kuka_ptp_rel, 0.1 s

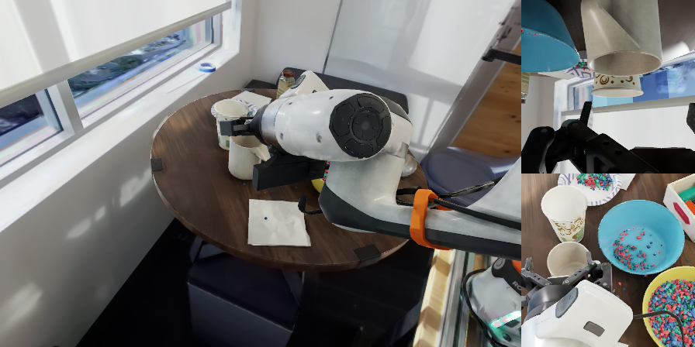R joints -73 -55 93 -137 3 172 69, 615 145 149, 73 -44 -53, 53 85 3, 88. Camera 317 584 471, 38 -66 -65, -81 -57 12

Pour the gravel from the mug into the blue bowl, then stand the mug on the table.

PTP_REL {A1 1.31, A2 0.24, A3 -1.39, A4 0.19, A5 0.11, A6 -1.33, A7 -0.71}
